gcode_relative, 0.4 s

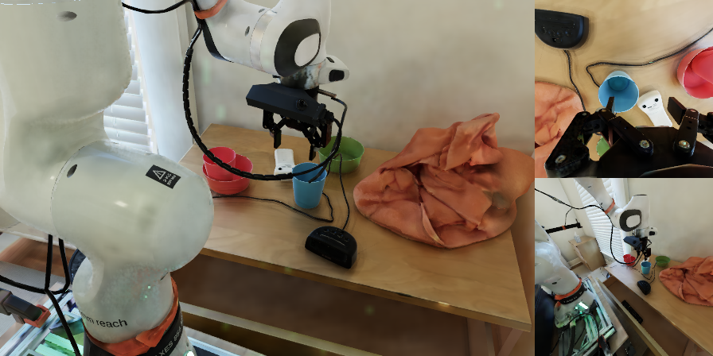R 481 -53 135, 5 4 -100, 13 99 4, 80. Camera -248 -289 630, 74 31 -60, 38 -93 0

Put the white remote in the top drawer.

G91 G1 X48.1 Y27.9 Z-0.2 A-1.5 B-1.6 C16.0 S79.9
